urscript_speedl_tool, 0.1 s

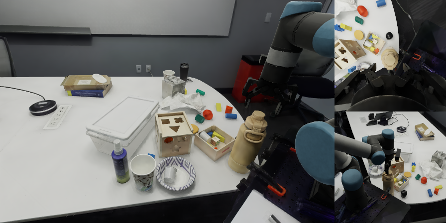R 328 304 487, 0 100 -1, 93 0 -37, 85. Camera 590, 2 56 83, 100 -4 0

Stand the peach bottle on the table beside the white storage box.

speedl(in_tool([-0.001, -0.003, 0.106, 0.00, 0.00, 0.00]), a=5)
rq_move(0)
